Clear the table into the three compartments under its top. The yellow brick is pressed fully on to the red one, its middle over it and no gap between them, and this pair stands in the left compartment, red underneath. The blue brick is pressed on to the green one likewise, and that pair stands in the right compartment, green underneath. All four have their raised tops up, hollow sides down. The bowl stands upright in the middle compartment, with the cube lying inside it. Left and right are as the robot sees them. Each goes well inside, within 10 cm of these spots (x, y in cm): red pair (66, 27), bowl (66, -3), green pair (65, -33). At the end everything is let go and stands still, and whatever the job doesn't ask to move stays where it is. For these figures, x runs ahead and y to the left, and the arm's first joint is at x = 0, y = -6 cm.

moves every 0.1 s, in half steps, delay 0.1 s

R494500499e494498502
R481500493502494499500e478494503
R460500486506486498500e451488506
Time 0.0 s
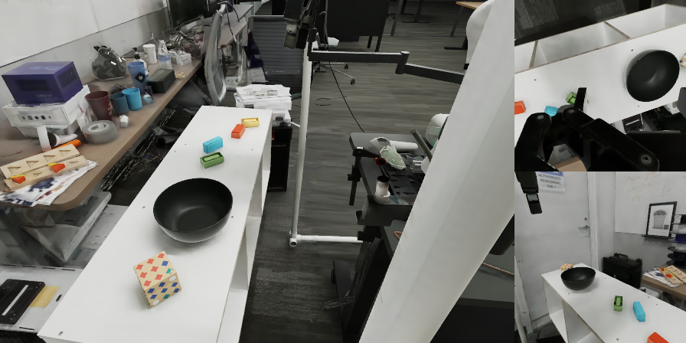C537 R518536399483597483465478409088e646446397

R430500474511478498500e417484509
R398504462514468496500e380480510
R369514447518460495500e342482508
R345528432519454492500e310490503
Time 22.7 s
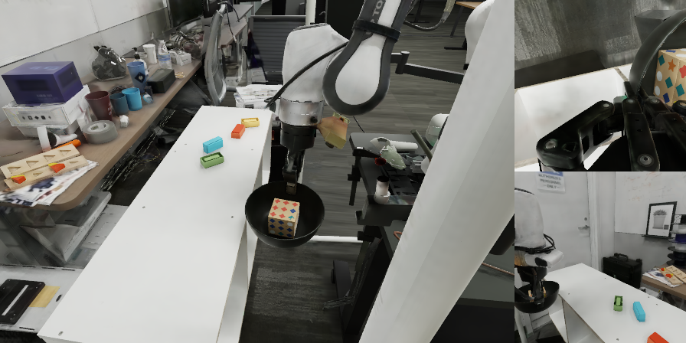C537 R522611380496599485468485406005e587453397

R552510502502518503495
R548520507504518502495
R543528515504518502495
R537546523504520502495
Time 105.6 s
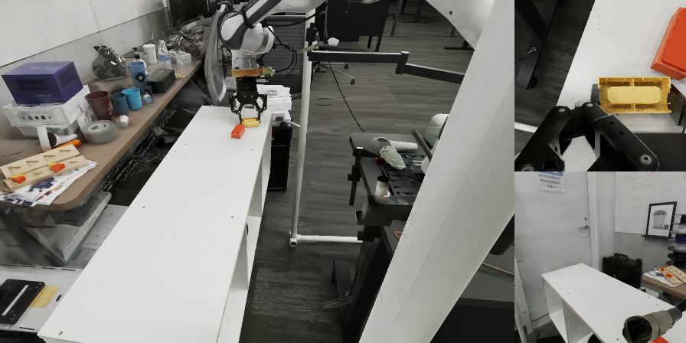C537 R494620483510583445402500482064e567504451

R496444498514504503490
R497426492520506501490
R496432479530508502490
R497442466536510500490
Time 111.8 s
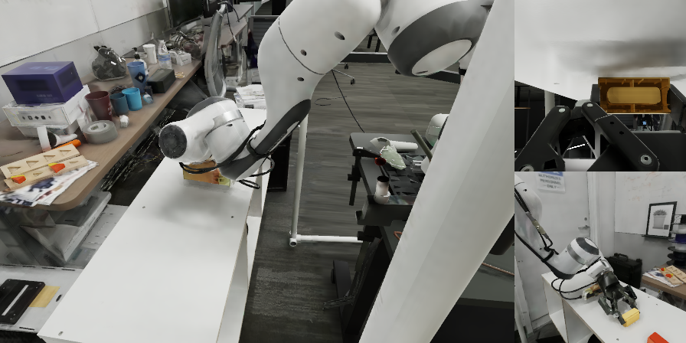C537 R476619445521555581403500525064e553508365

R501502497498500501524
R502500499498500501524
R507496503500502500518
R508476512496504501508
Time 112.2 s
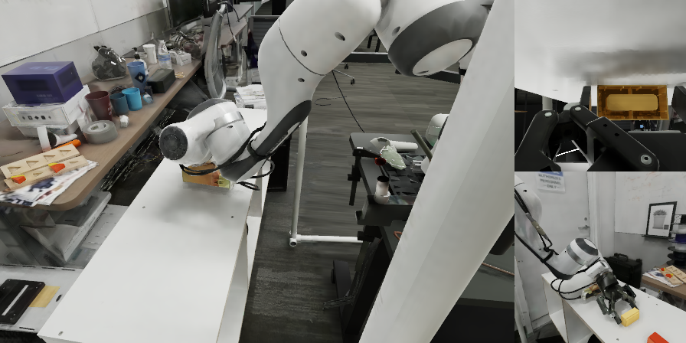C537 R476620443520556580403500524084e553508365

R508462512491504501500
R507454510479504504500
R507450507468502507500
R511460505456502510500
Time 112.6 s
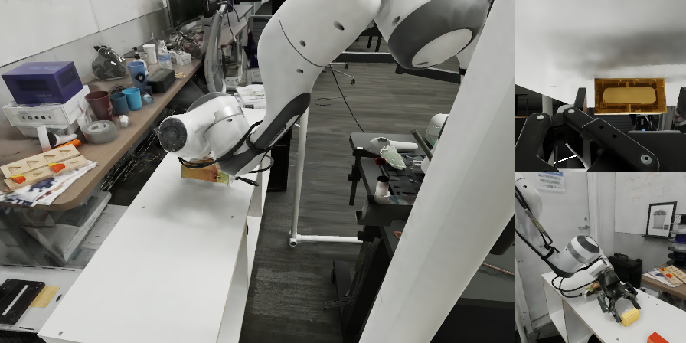C537 R475618444519560578403499524088e553504367

R516470502449500510500
R519482497443500509500
R521490491442500510500
R519492490442500510500
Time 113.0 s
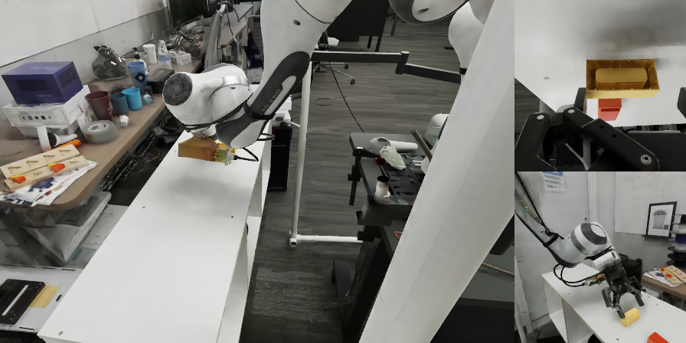C537 R474615446514577562403498525088e554493375

R518492488442500510500
R518492488443498511500
R518492488443498511500
R518492488444498510500
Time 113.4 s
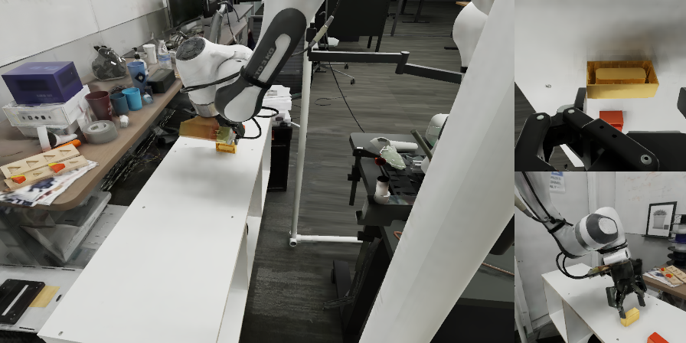C537 R474615445509592538403499526088e556483389

R518494488444498510500
R517494489446496512500
R517496489446496512500
R517498489446496512500
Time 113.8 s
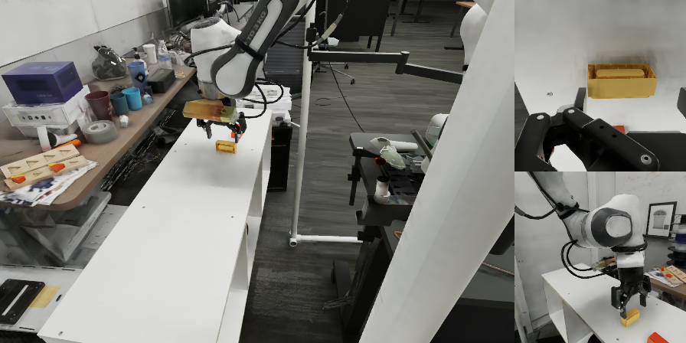C537 R474615445502599511403499526088e559477403

R517500489446496512500
R517502486446496509500
R518502483445496508500
R516500480443496509500
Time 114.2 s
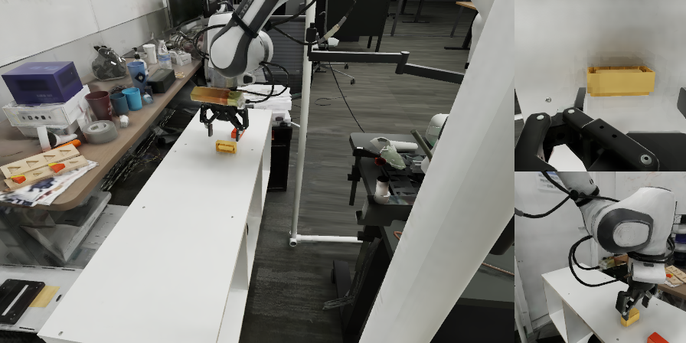C537 R474615445493599486404497526088e563476417

R510500482443496509500
R506504484442494510500
R502508484442494510500
R499514484440494511500
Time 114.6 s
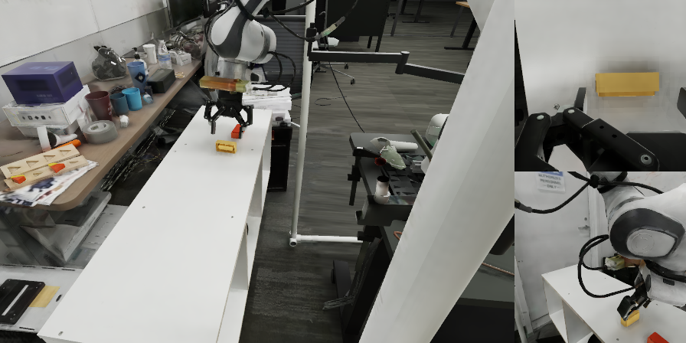C537 R476612444487591461404498526088e567477429

R497518485440496511500
R495524484443496511500
R493528486446496509500
R493532486455496508500
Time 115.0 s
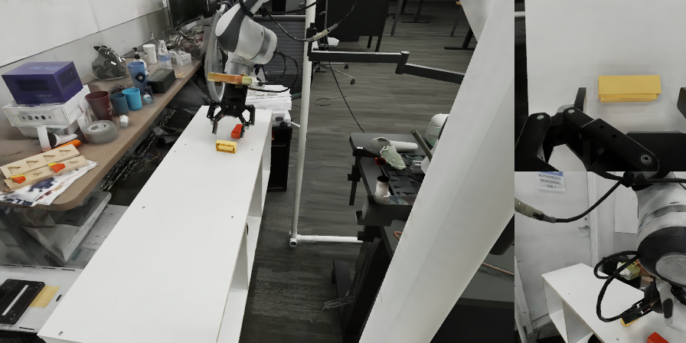C537 R476612444482577439404498526088e568484440

R493534486461496506500
R495530484472496504500
R495528484478496503500
R496524483479496502500
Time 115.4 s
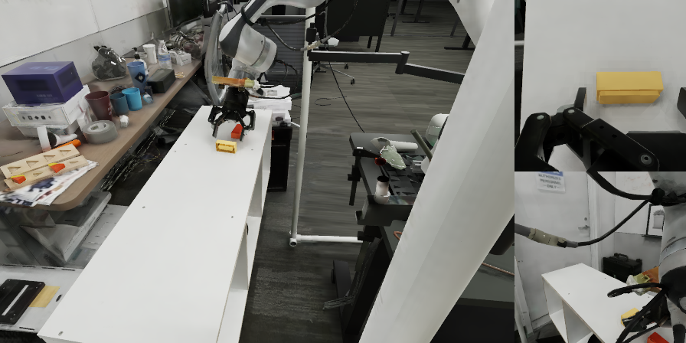C537 R475615444479567428404498526088e568492446

R499522484481496500500
R502522484481496500500
R506520487484496498500
R506518487487496499500
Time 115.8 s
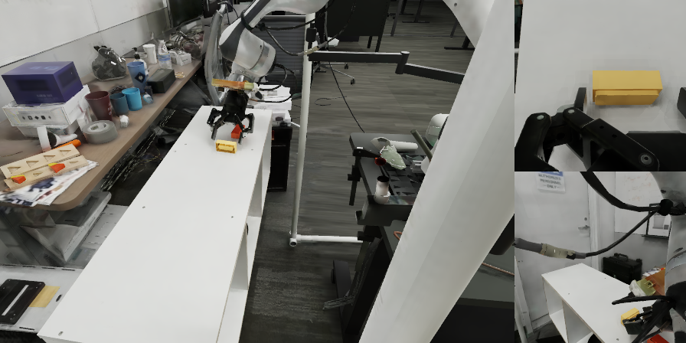C537 R474617443479563425404498526088e568496448

R506514487489496498500
R507512486489496498500
R507510486489496498500
R510510486491496497500
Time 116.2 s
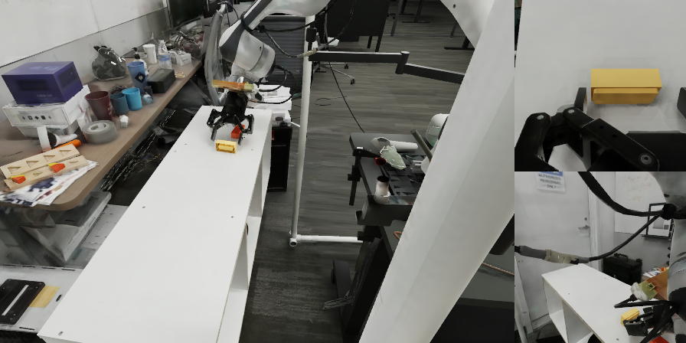C537 R474617443479562424403498526088e567498449

R508512490492498498500
R506510494
R503506498
hold
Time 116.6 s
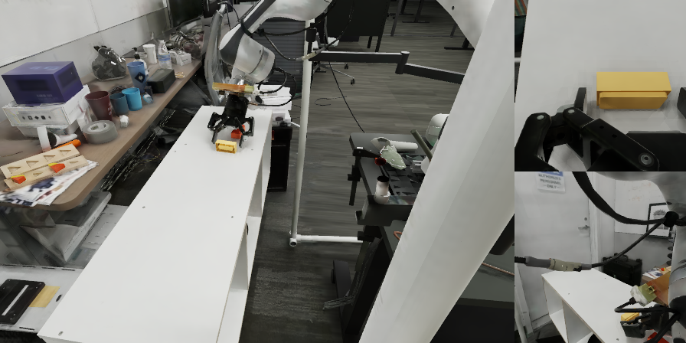C537 R475619441480559421403500525088e567500450

hold
R502498503
hold
hold
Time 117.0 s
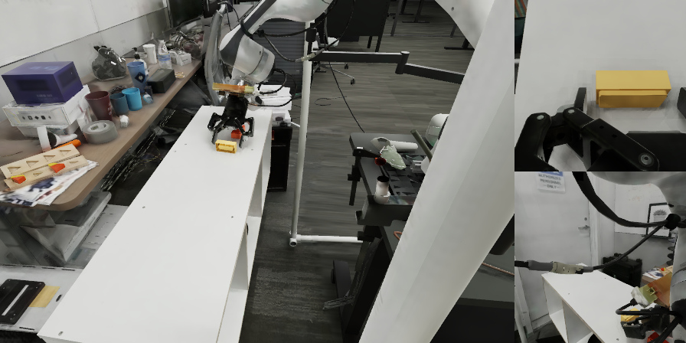C537 R475619442480558421403500525088e567500450

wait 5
R501498494
R500498493
R500496493
R500496493
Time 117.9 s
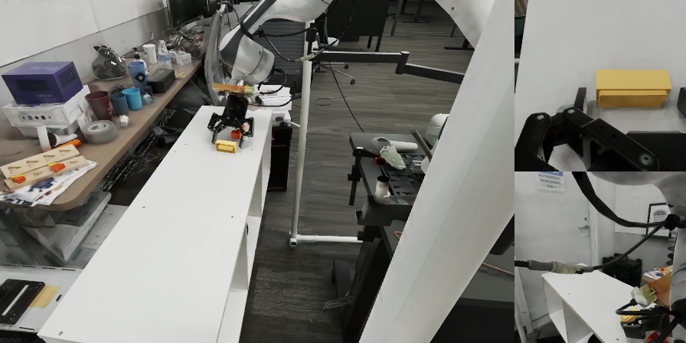C537 R475619441480558421403500525088e567500450

R501496494
R502498496
R503498498
R504498499
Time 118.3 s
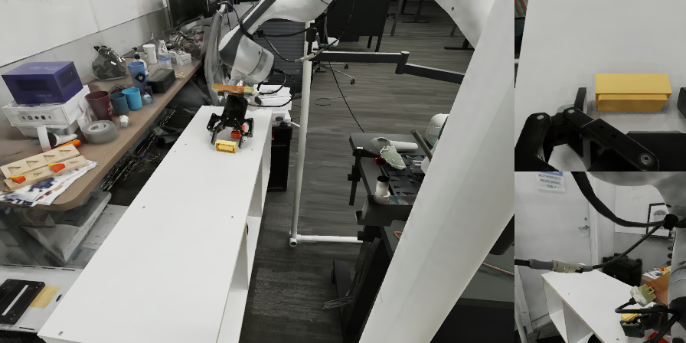C537 R475619441480558421403500524088e567500449

R504498499
R504498499
R504498499
R503498498
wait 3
R499502503
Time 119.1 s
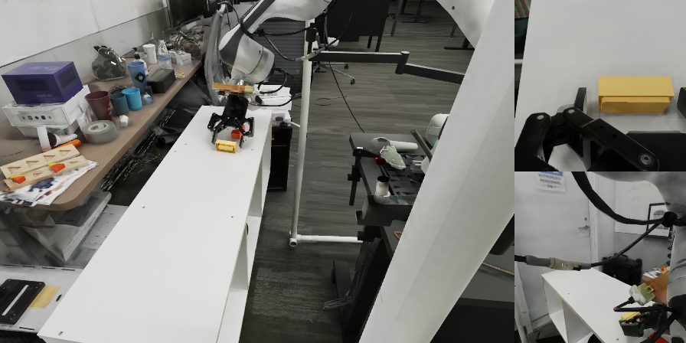C537 R475618440480558421403500524088e567499449

R498504504
R497504502
R497502502
hold
